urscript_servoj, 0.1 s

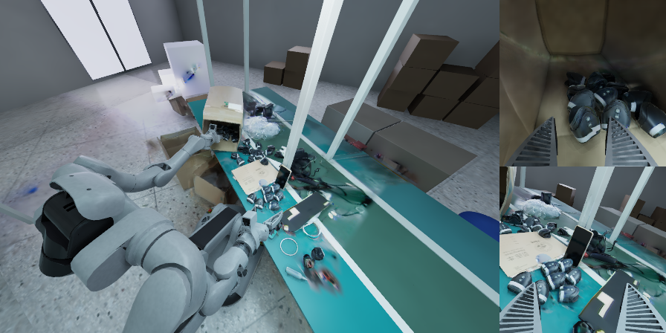R joints -156 5 4 -166 -21 -23 16, 356 -255 186, 92 1 -40, 14 -94 31, 119. L joints 54 10 7 -73 -20 42 33, 796 394 97, 77 42 -49, 40 -91 -15, 73. Camera -2 -358 871, 59 33 -73, 50 -87 1
servoj([-2.7286, 0.0902, 0.0773, -2.9033, -0.3741, -0.4063, 0.2848]) # right
rq_move(3) # right
servoj([0.9440, 0.1731, 0.1135, -1.2756, -0.3543, 0.7386, 0.5810]) # left
rq_move(100) # left

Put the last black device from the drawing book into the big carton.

servoj([0.9786, 0.1683, 0.1083, -1.3411, -0.3632, 0.7754, 0.5941]) # left
rq_move(96) # left
